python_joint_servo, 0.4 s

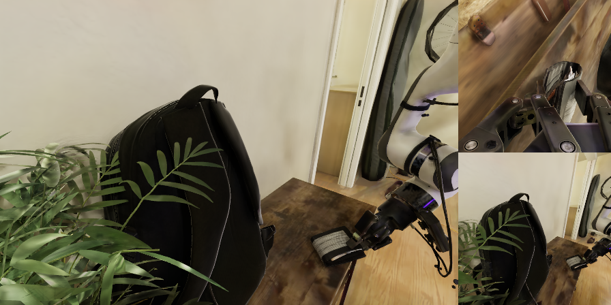R joints -24 45 -9 -128 92 125 -83, 438 -127 49, 47 59 -66, 39 53 75, 37. Camera 410 455 502, 58 -73 -37, -78 -63 2
arm.servo_j([-0.424, 0.786, -0.159, -2.230, 1.610, 2.176, -1.440])
arm.gripper.move(0.037)

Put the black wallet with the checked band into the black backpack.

arm.servo_j([-0.358, 0.660, -0.160, -2.263, 1.581, 2.218, -1.294])
arm.gripper.move(0.000)
